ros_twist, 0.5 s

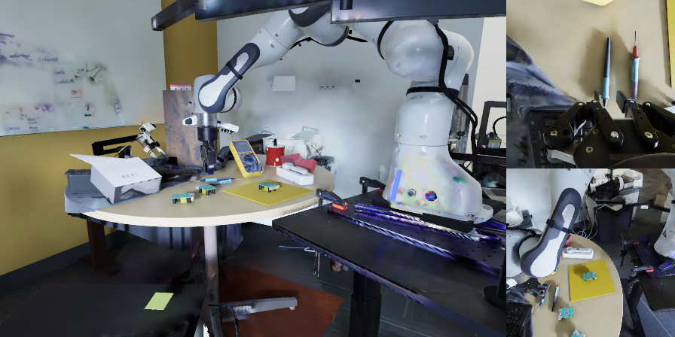R 688 173 44, 0 0 -100, -97 24 0, 36. Camera -335 761 304, 77 -60 -21, -62 -79 -1

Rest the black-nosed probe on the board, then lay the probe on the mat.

twist: {linear: {x: -0.009, y: -0.012, z: -0.054}, angular: {x: 0.00, y: 0.00, z: 0.00}}
gripper: {position: 0.036}
